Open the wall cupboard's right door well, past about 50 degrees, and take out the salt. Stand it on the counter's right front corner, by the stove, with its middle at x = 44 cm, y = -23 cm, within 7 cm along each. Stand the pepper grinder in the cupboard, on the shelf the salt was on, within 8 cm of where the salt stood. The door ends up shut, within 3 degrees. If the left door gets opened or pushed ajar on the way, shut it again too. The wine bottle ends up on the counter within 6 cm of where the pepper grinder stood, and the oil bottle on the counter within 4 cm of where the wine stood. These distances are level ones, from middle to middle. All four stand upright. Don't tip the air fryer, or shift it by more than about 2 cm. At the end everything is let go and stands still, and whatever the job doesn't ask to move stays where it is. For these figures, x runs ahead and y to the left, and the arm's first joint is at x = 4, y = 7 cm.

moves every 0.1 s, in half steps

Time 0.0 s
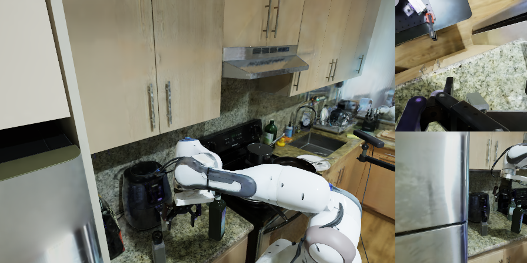C523 R482673418492597477408484465088e585612363

R499482515508498503500
R500466530516496503500
R502440547527496507500
R504432554531494509500
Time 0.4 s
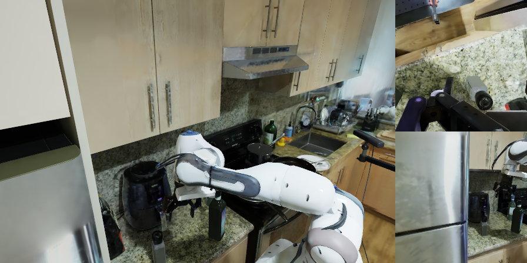C523 R482664425489599491409486460088e586613361

R504426563532494511491
R501426564532494511491
R500424568534494512486
R503422565534494512493
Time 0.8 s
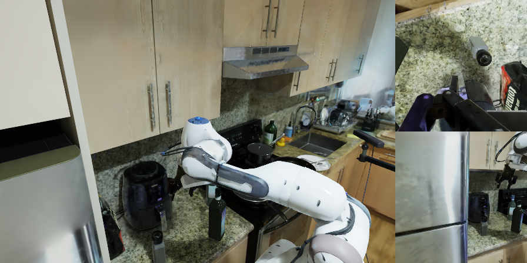C523 R482648439480597514413489453074e587615358

R504422563531494513487
R503422565531492515493
R502420566533492516487
R503420565533494516493
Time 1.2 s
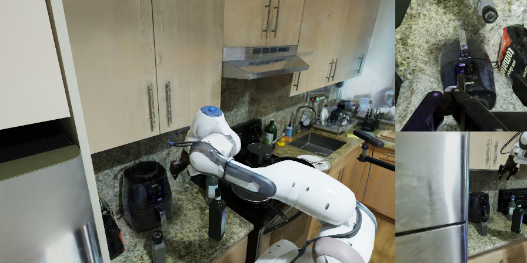C523 R482632452468588534416491446060e589616356

R503420565531494515487
R503420565531494515493
R502418566530494517493
R501420564532494518500
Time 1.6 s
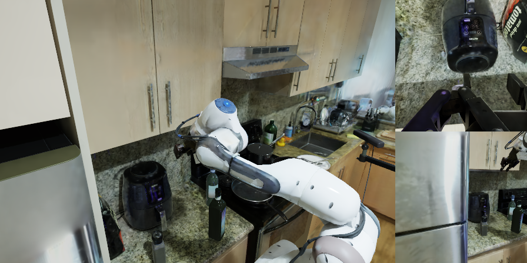C523 R482614465457574551420494440049e590616356

R501418564532492518500
R501420564530492517500
R501420564529494519500
R498418565529494521500
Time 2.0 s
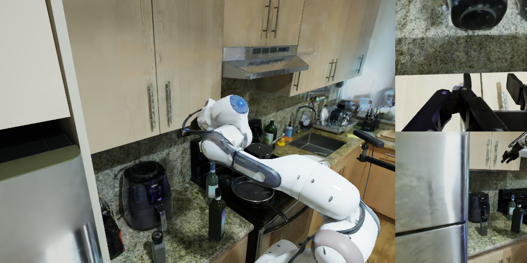C523 R483599477447557562423497436049e591616358

R499422559527494520500
R500428555526492517500
R499442544521494514500
R499456534515496512500
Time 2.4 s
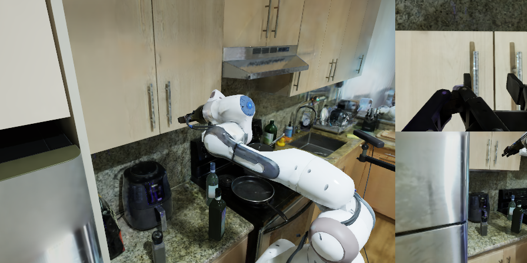C523 R483585488438538569426500433049e591614364

R499478515507498505500
R499492504
hold
hold
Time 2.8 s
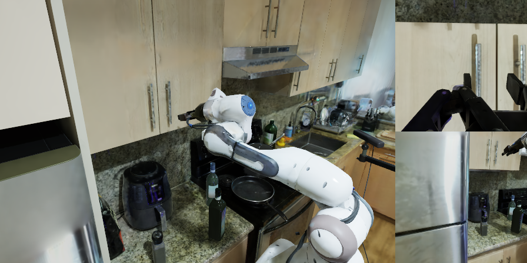C523 R483582490437534569426501433049e591613366

hold
R490496511501498503500
R481496523501496503500
R467492541501494503500
R462490548501494503500
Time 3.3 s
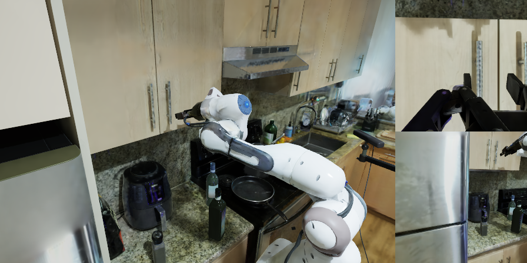C523 R479582494435533568428500431049e589611369

R458486549503494503500
R463490544503494503500
R475492529
R481492523
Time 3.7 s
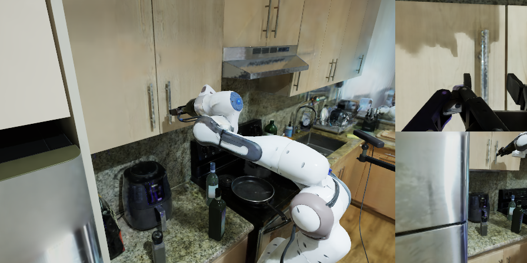C523 R471580503432531566430500428049e583608379

R481492519
R478496520
R483496519
R492496512
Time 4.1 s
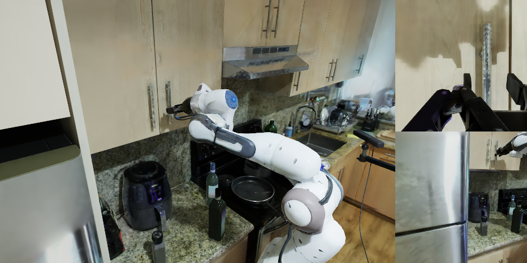C523 R468579507432531566430500428049e580607382

R492496510502498501494
R490498509502498501494
R489498513499500502495
R489498513
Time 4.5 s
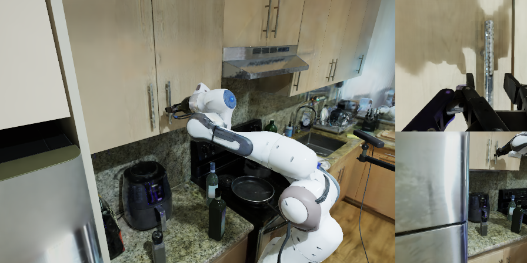C523 R466579509432531566431500428042e578606384

R492496510
R496498505500500500460
R501498503500500500460
R502500501500500500461
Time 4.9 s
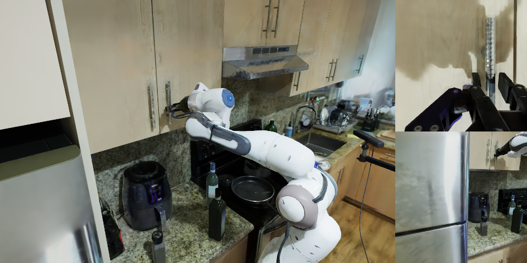C523 R465579510432531566430500428024e577606385

R502500501500500500471
R500500500500498500482
R503500503500500500488
R503500503500500500488
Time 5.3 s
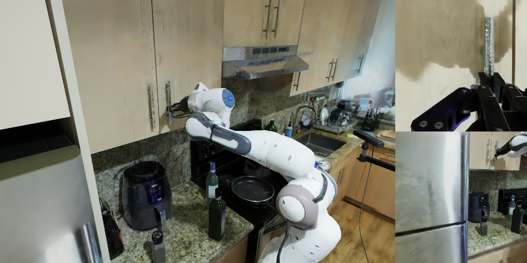C523 R465579509431531566431500428013e577606385

R503500503500500500488
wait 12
R514500490
R526500479500496500490
R545500463500494500490
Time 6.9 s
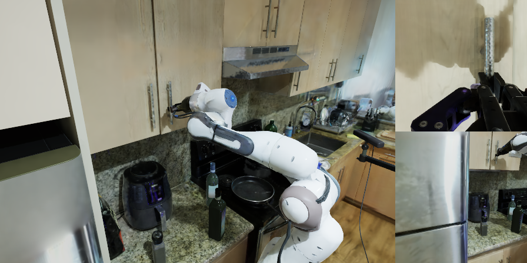C523 R466579508431531565432500427013e579606384

R556500456500492500490
R560500455500492500490
R561500460502492501490
R562500462502492501490
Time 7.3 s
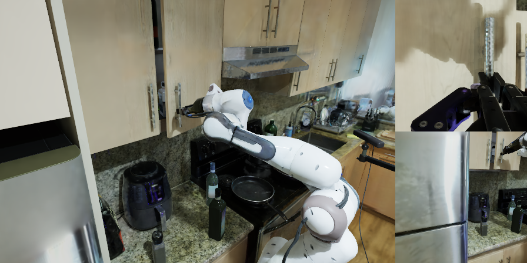C523 R478579498426531560437501422013e592611377

R563500465500492500490
R567500466500490500490
R566500470500490500490
R569500473501492503490
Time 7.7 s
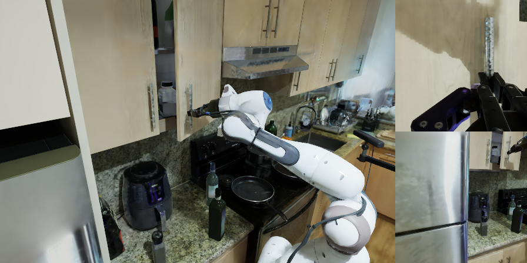C523 R491579490422531555442500418013e604617373

R568498475500494500490
R570498480500492500490
R570498482500492500490
R571498485502492501490
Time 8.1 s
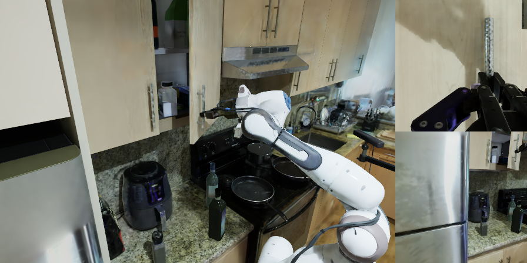C523 R504579485419531550448500415013e613624371

R572498487502494501490
R573498492500492500490
R572498493500492500490
R571498497500492500490
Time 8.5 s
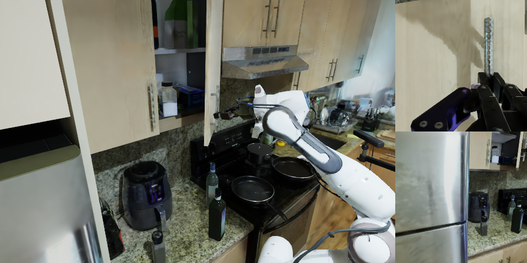C523 R519579482416531544453500412013e620630370

R572498500502494501490
R573498504502494501490
R574498507500492500490
R573498511500492500490
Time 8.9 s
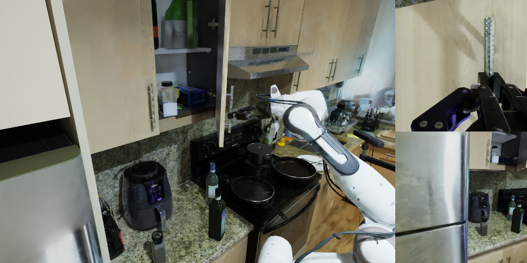C523 R533579482413531539459500409013e625636370

R572498512500492500490
R571498516502494501490
R569498520503492499490
R569498522501492498490
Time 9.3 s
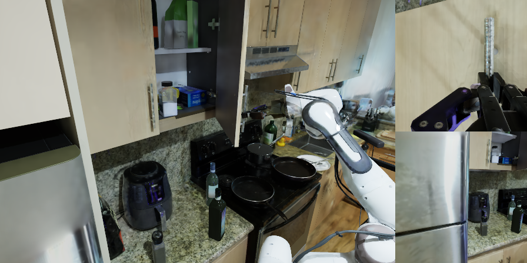C523 R548579484411530533465500406013e628639374

R567498526500492500490
R567498528500494500490
R558498529502494501490
R539498522
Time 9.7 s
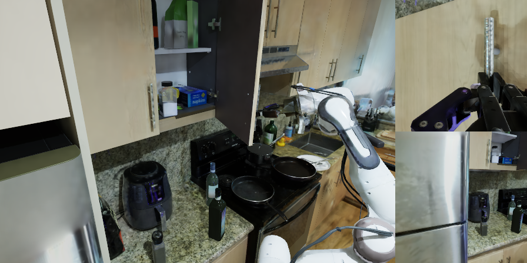C523 R560579488409530528470500404013e630640380

R527498520501498498490
R525498519501498498490
R527498520
R525498519
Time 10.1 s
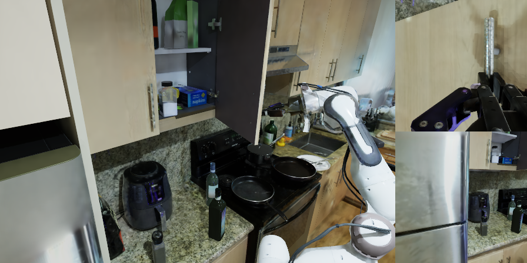C523 R566579490408530526473500404012e631640384

R514498515500500500490
R510498514
R510498514
R512498515501500498490
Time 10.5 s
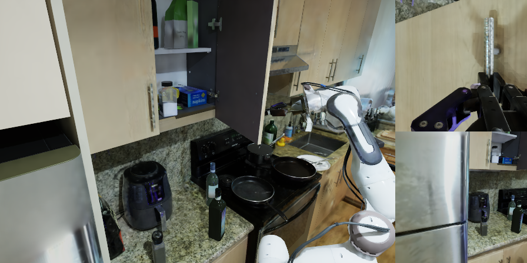C523 R568579491408530525474500403013e631640387

R512498515
R512498515501500498490
R506498513
R501498509
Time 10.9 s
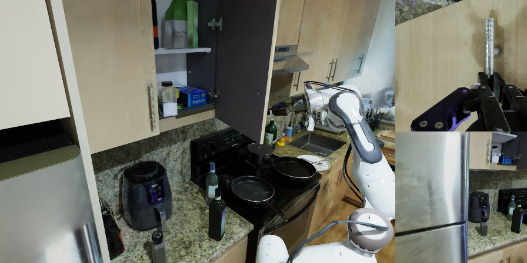C523 R571579493408531524475500403013e631640388

R497498508
R495498507
R495498507
R495498507
R495498507
R495498507
R495498507500502500520
R495498507500502500520
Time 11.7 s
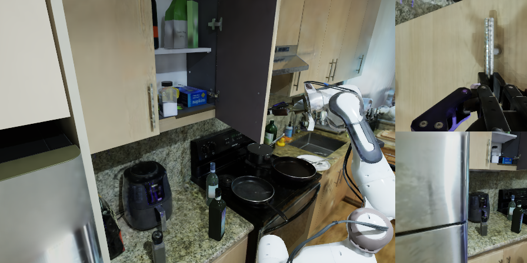C523 R571579493408531524474500403017e631640389

R495498507500502500520
R497498501500500500510
R501498498
hold
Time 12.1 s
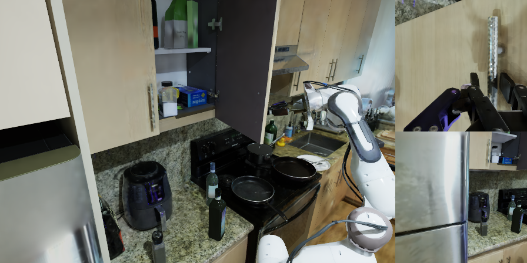C523 R570579494408531525474500403032e630640389

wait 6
R516500497
R532500492
R548500483
R550498477
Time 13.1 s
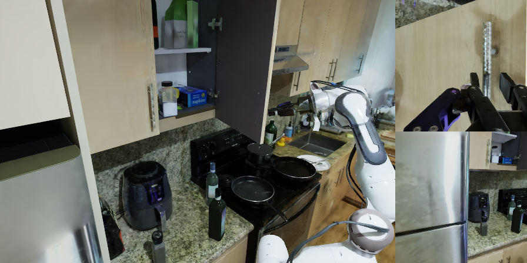C523 R576578492408531525474500403032e631641388

R532494469500504500500
R518492462500508500500
R495490447501512498500
R485486440503516499500
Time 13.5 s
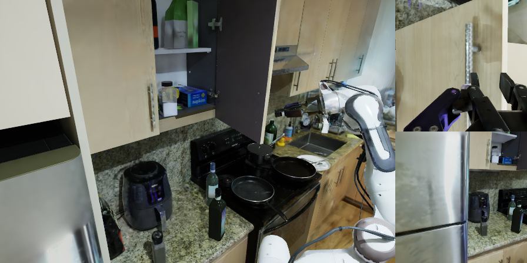C523 R580576482410531530468500405032e631642379

R471484439502516501500
R462486444499516502500
R455486453499516502500
R449482459499516502500
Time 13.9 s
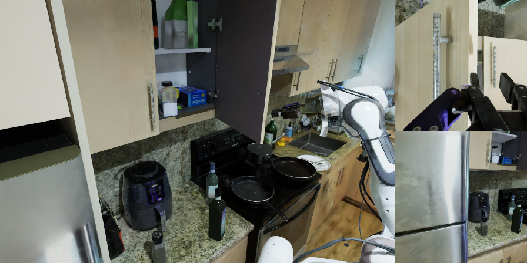C523 R572573471414531541457500410032e629644365

R442484465499516502500
R439486474501516503500
R435486486501516503500
R434486490501514503500
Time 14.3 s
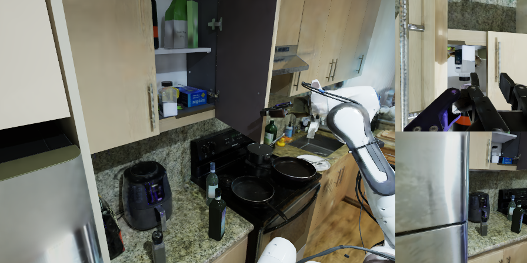C523 R559570465419530551447500415032e624642356

R433486498500512500506
R432488506500512500506
R432488512499512502512
R433488515501510503507
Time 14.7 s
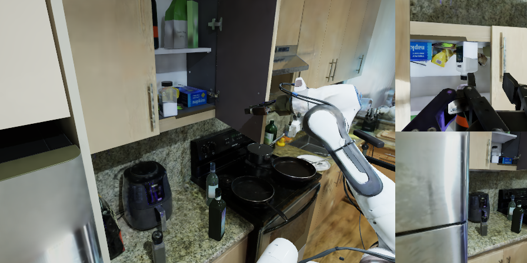C523 R545567466424530557440501420043e618638352

R435488517499508502512
R435488522499508502506
R436488526500506500511
R437490529500506500506
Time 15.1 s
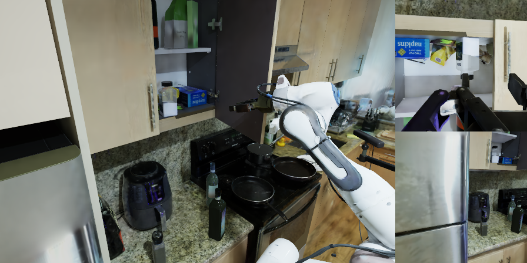C523 R532565470427530561436501423055e613632353

R439488529499504502510
R438488533501504503505
R439488534501502503510
R441488536499502502506
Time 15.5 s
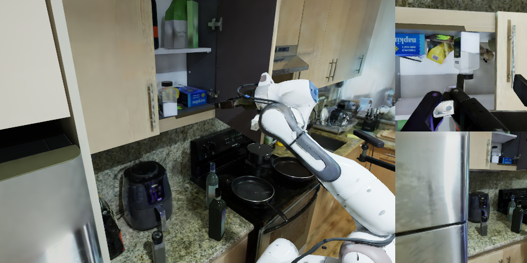C523 R519564476428529563434501425067e607625357

R442488539499500502509
R441488541500500500505
R442488543500500500508
R444486544499500502505
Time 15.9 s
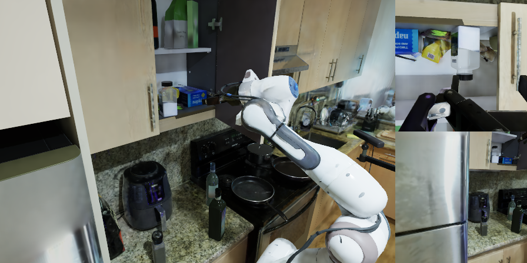C523 R508562483428529563434501425075e602619362

R446486547499498502506
R447488547
R451486551
R452486553
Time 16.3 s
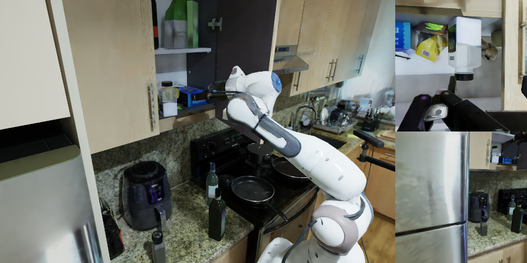C523 R496560493428529563434500425081e594613372

R452488553
R453488556
R454486554
R455486556
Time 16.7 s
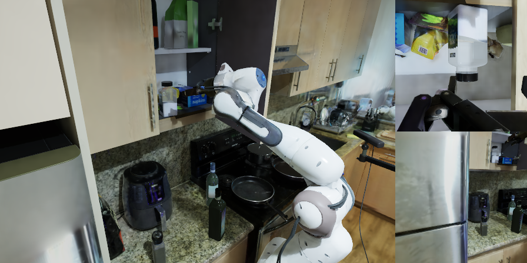C523 R486558504428529563434500425081e585608381

R457486557
R460488554
R474490538
R479492529
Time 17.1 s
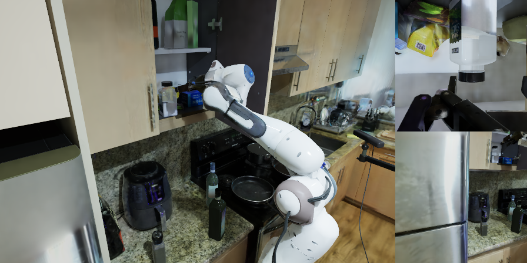C523 R479556512428529563434500425081e577606389

R484492526
R482494528
R483496526
R490496516
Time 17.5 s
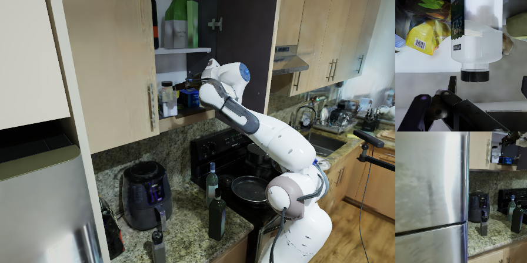C523 R476555517428529563434500425081e572605392

R493496514
R491496514
R490498516
R490498516
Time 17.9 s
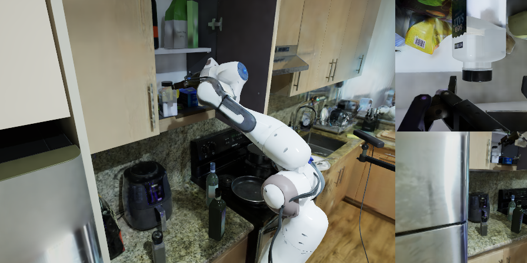C523 R475555519428529563434500425081e570605394

R493498514
R494498511
R497498508
R499500504
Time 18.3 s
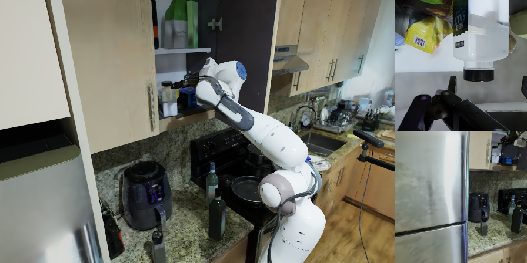C523 R474555520428529563434500425081e569605395

hold
hold
hold
hold
hold
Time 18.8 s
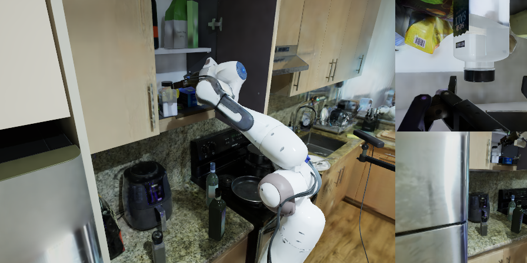C523 R474555521428529563435500424081e568605396

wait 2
R488500511
R477502524
R459506539
R456506542
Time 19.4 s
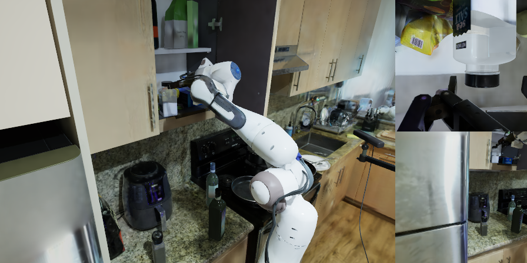C523 R468556526428529563435500424081e562606400

R471500528
R479498522500502500493
R483500517500500500493
R478504522500500500494
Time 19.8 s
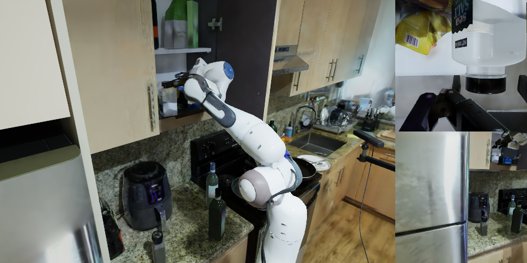C523 R462556530428529563435500424073e556607404

R480504521
R491498514
R495498509
R494502511
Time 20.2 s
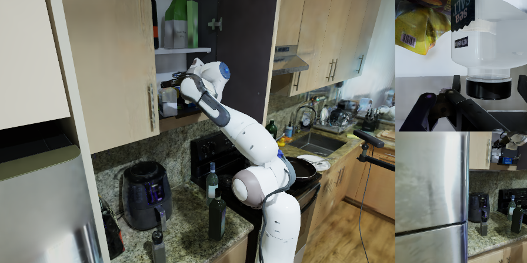C523 R460556533428529563435500424073e551608407

R490504511
R489502513
R492500512
R497500509
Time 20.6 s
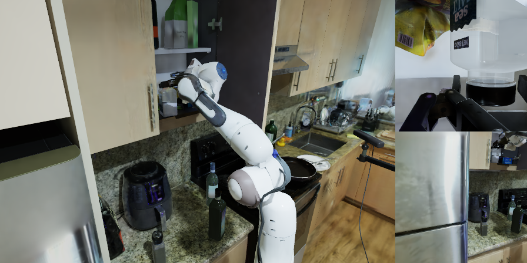C523 R457557535428529563435501424073e549609409

R501500504498502499460
R504500501498502499460
R504500501498502499460
R501502503500500500460
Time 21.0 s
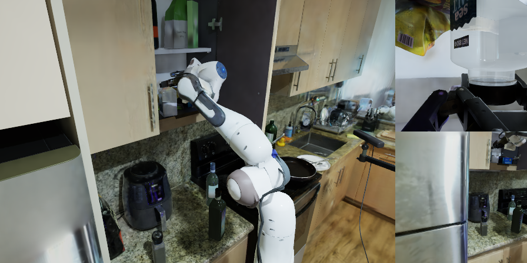C523 R457556535428529563434500425054e548609410

R501502503500500500460
R501502503500500500460
R501502503500500500460
hold
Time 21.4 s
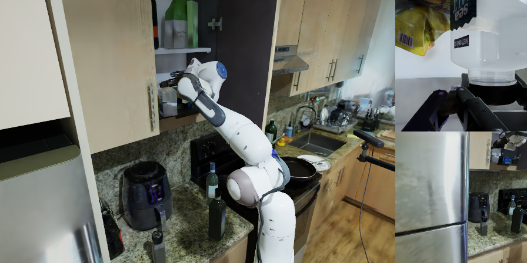C523 R457556535428529563434500425054e548609409

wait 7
R509488493
R518474485
R536470470
R547466455
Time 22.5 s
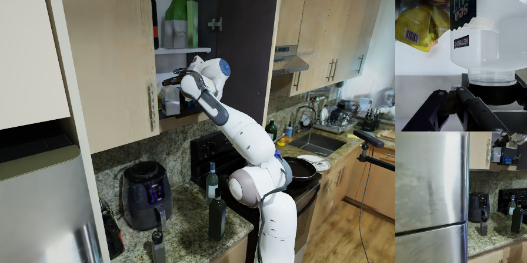C523 R462554533428530563434501425054e551608408

R554478449
R556484450
R556490454
R556496454
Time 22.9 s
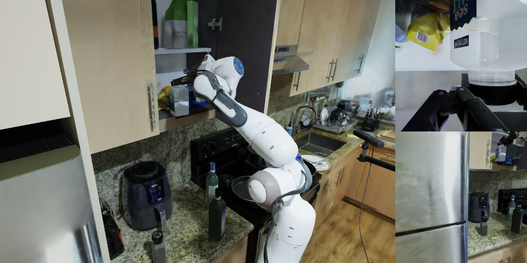C523 R474553524428530563434501425054e564606399

R552512461
R547526468501504503490
R538542475
R531548477501504503490
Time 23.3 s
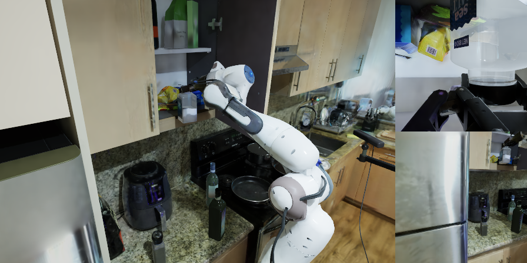C523 R483561519429531564433500426054e576606390

R526554481501504503490
R524556487503506503490
R517556487
R517556489501504503490
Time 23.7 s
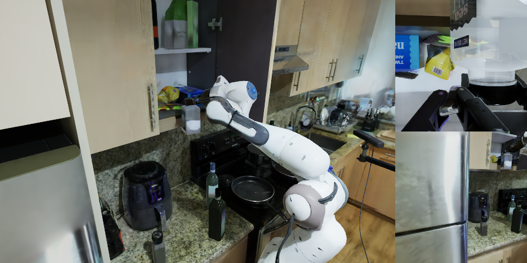C523 R487575517431530566431500428054e584608383

R518554490
R516554491504504501490
R513556492
R513556492503504503490
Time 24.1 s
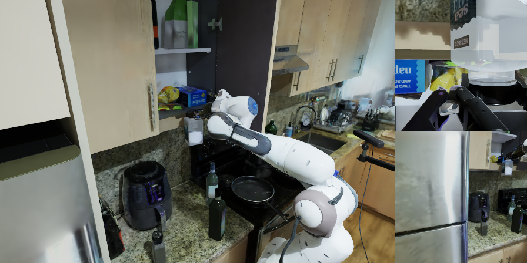C523 R489587516433531567430501429054e588609380

R515554493
R515554495501504503490
R514556496
R511554498503504503490
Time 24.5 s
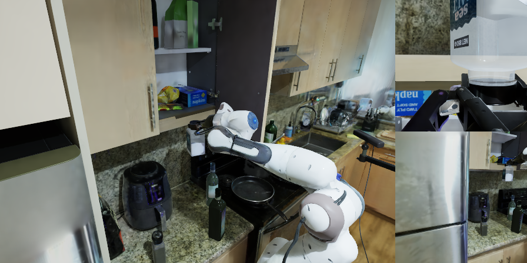C523 R493603516435531569427501431054e592611377

R514552496
R514554496
R513552498501500504490
R515552501
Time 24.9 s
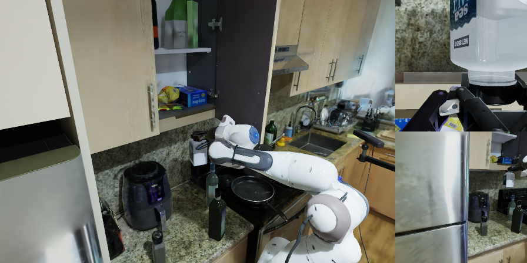C523 R496616517436531570426501432054e595612377

R515552501501502503490
R516552501
R518550504
R517550506
